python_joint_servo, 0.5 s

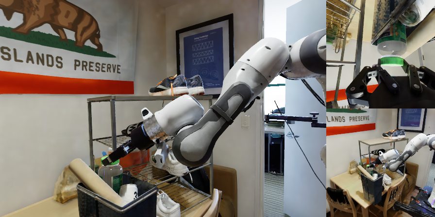R joints 24 10 2 -128 -2 195 1, 649 328 413, 74 38 -55, -45 89 0, 59. Camera 138 710 606, 60 -80 -4, -80 -60 -2
arm.servo_j([0.421, 0.181, 0.040, -2.229, -0.041, 3.407, 0.013])
arm.gripper.move(0.059)

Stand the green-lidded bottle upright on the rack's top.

arm.servo_j([0.290, 0.035, 0.179, -2.146, 0.019, 3.165, -0.038])
arm.gripper.move(0.019)
